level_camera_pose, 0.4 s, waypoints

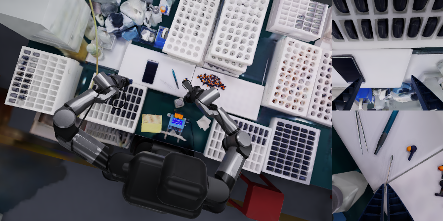R 154 1207 174, -24 94 25, 72 0 70, 4. L -261 1148 265, 9 94 33, -96 0 27, 89. Camera 1287, 1 100 5, 100 -1 0
R539802294476594525572500570004 L435787316509594533404500527089

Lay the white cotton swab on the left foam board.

R537806297476594524570500571001
